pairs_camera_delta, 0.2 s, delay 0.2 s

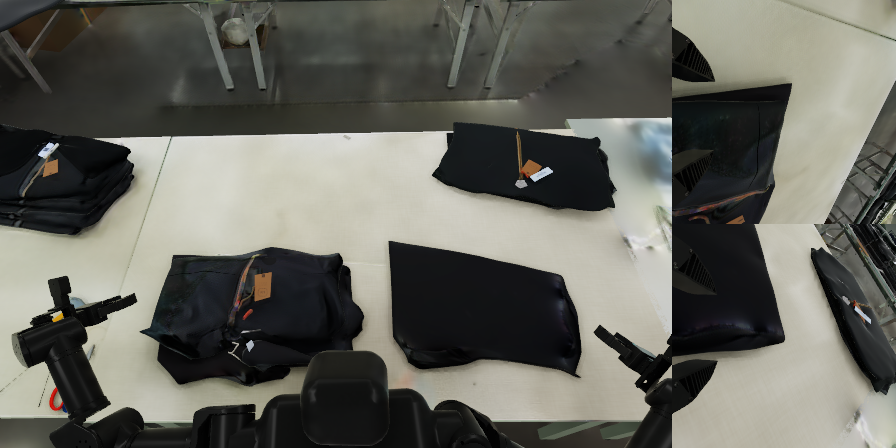R 766 308 1149, -10 -34 94, 88 40 24, 63. L -624 223 1216, 42 -21 89, 87 -18 -45, 65. Camera 1277, -3 -57 -82

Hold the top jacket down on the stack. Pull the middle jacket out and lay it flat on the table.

done
